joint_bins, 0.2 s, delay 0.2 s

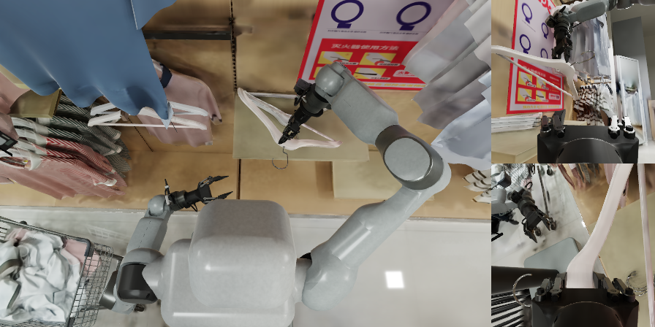R joints 71 56 -121 83 83 -36 -67, 473 -155 247, -19 39 -90, 88 -34 -34, 46. L joints 71 -63 -17 -86 -35 -29 67, 345 38 89, 28 -93 25, -95 -30 -2, 65. Camera -9 -47 1312, 34 2 -94, 2 -100 -1

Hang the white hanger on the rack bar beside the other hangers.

127 119 129 135 135 134 130 1 128 128 128 128 128 128 128 185
